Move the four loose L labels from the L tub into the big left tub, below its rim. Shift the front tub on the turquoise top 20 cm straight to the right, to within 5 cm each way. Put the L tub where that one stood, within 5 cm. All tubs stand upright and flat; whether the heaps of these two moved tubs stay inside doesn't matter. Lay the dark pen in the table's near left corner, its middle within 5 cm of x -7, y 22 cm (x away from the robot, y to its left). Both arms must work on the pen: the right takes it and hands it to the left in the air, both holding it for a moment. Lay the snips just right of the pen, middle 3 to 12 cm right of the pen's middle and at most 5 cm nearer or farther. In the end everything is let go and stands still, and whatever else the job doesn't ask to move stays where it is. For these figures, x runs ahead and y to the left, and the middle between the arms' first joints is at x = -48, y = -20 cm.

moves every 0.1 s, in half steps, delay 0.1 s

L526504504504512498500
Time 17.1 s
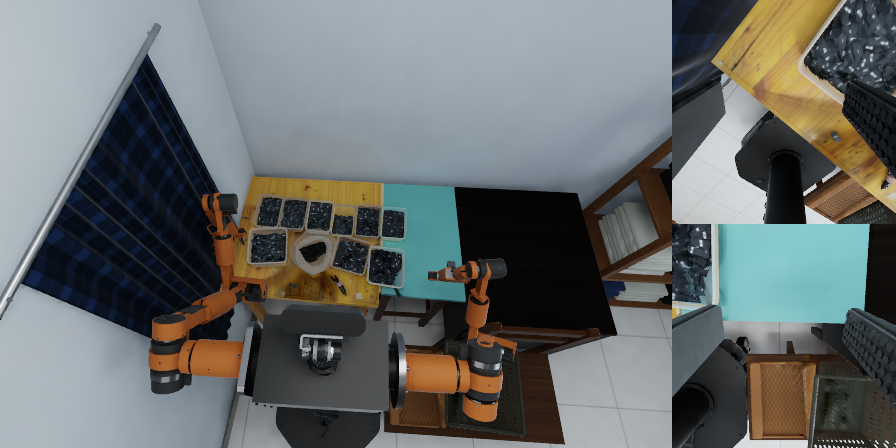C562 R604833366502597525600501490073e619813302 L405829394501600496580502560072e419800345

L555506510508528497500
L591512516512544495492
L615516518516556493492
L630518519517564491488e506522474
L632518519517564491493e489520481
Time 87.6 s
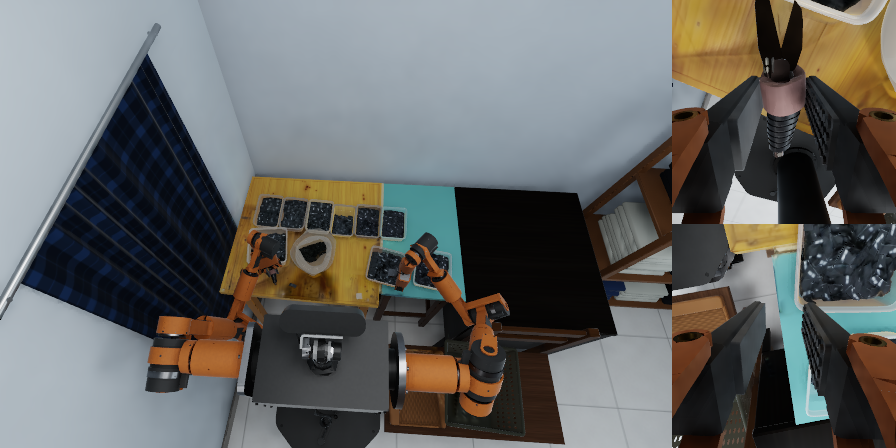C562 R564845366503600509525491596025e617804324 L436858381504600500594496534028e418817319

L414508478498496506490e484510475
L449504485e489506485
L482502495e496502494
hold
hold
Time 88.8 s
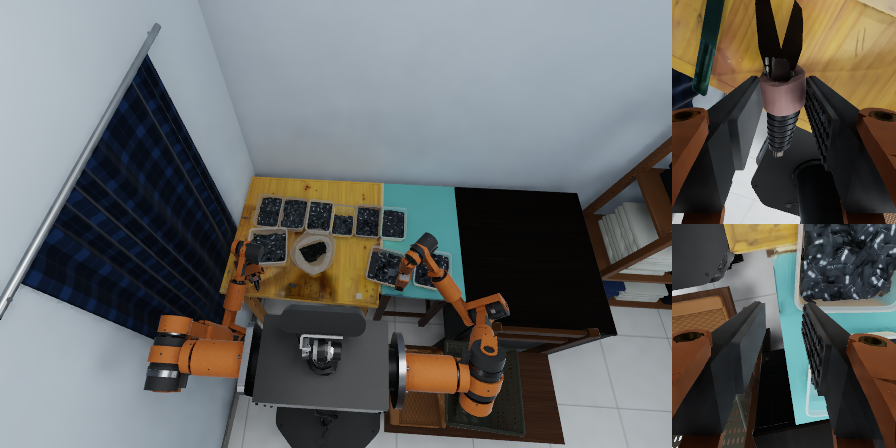C562 R564845366503600509525491596025e617804324 L420871377500600500593500537027e412821309

L498558498
L500540498
L500528498
L500512500500500500519e482502499
L500502500500500500519e480500503
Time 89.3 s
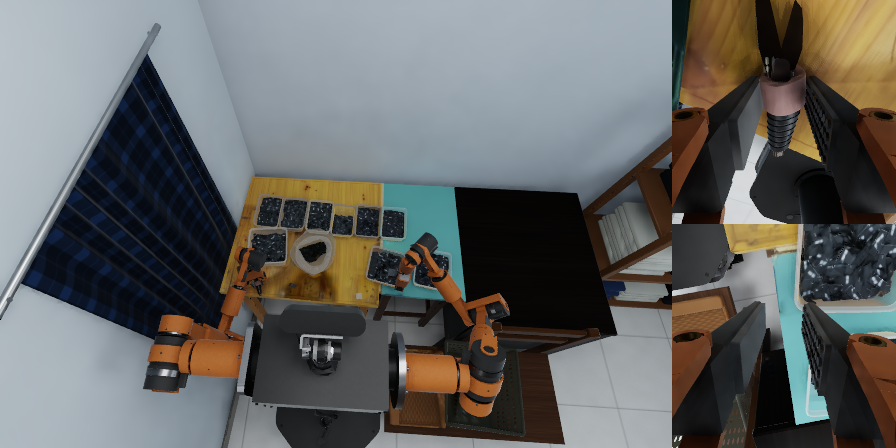C562 R564845366503600509525491596025e617804324 L420881377500600500593500537028e408822305

L498500500500502502518
L500500500500500500507
hold
hold
hold
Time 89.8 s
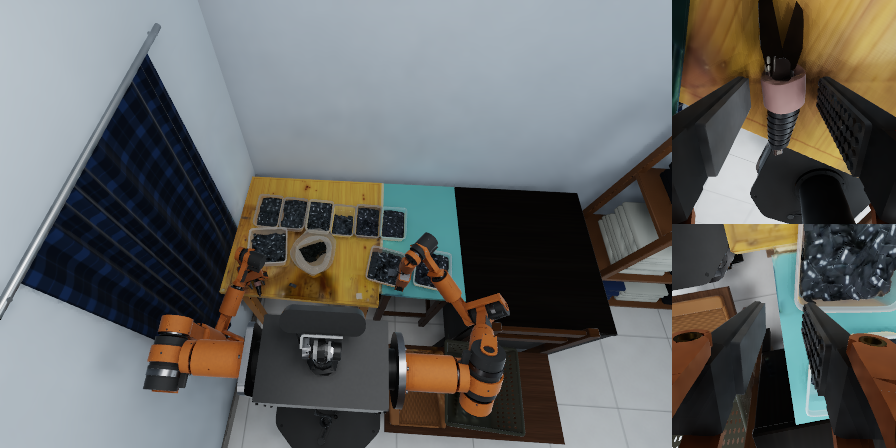C562 R564845366503600509525491596025e617804324 L420881377500600500593500536044e406822306

hold
L500478500
L500456500
L508428497
L516410495
L520414495
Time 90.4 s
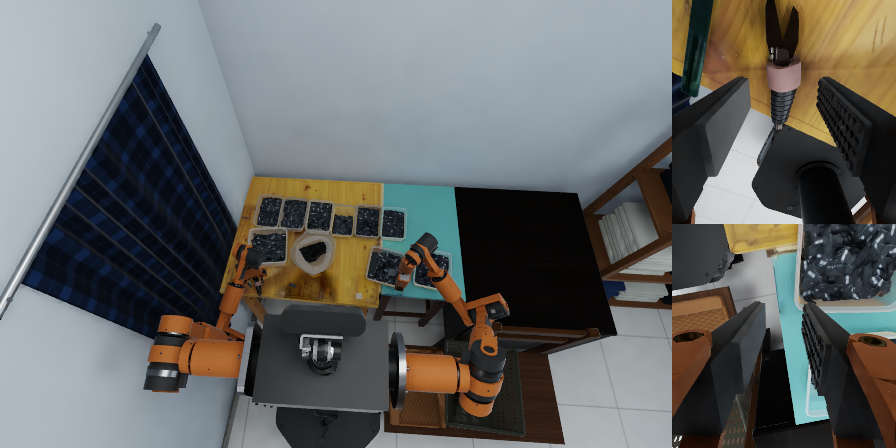C562 R564845366503600509525491596025e617804324 L421868376500600499593500536044e408821309

L522426493
L516448493e504492528
L512464497e495494522
L504484500
L502496500
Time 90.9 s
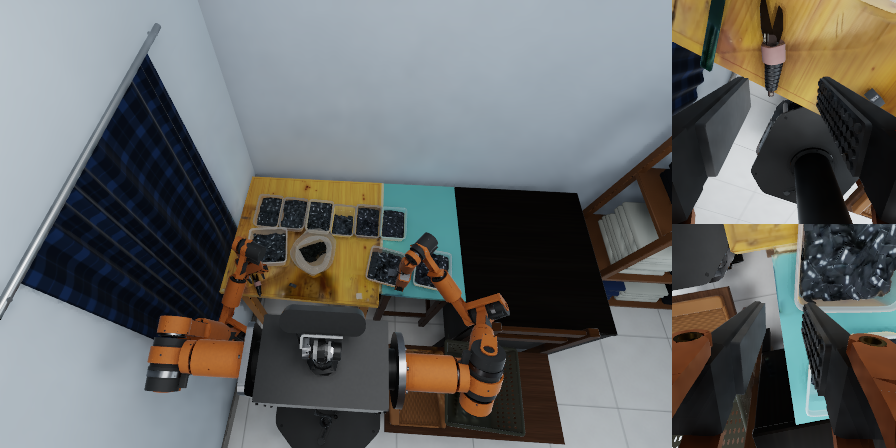C562 R564845366503600509525491596025e617804324 L424855375500600500593501537044e411819315

hold
hold
hold
hold
hold
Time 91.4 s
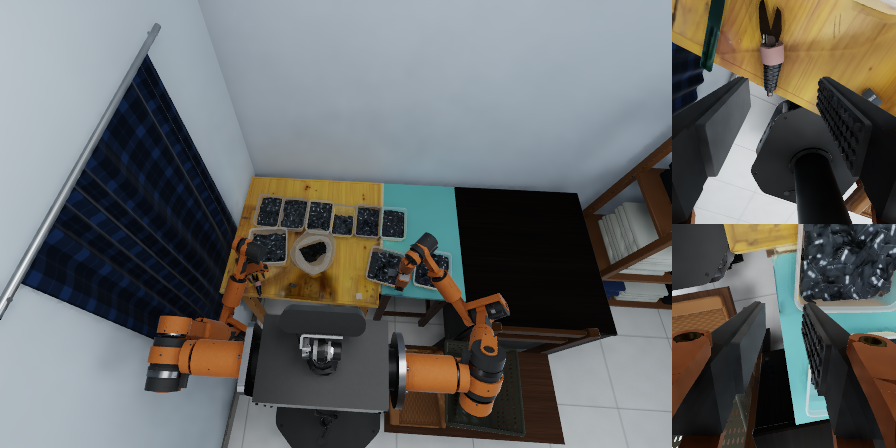C562 R564845366503600509525491596025e617804324 L424855375500600500593500537044e411819316

hold
hold
hold
hold
hold
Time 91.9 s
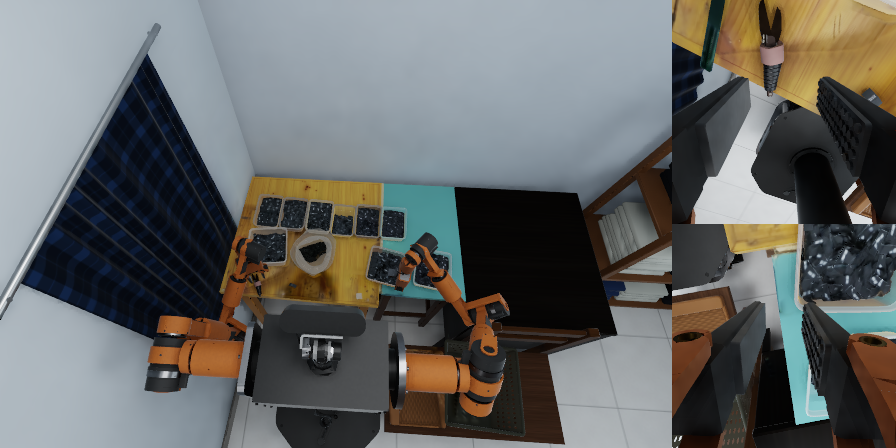C562 R564845366503600509525491596025e617804324 L424855375500600500593500537044e411819316

hold
hold
hold
hold
hold
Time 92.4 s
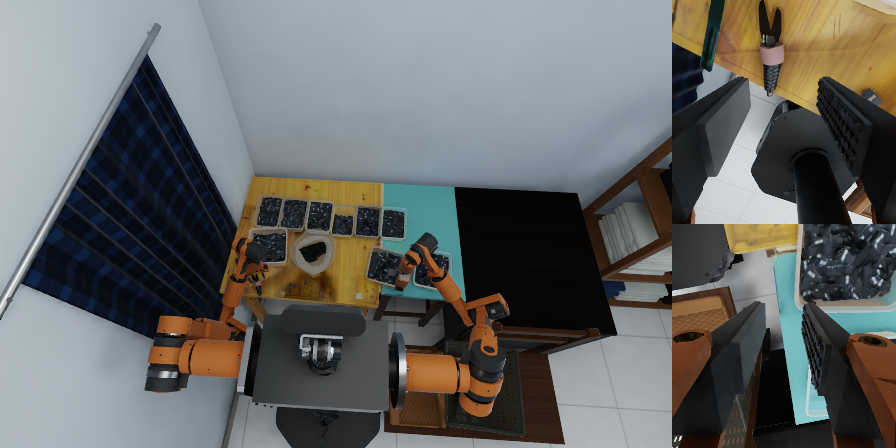C562 R564845366503600509525491596025e617804324 L424855375500600500593500537044e411819316

done
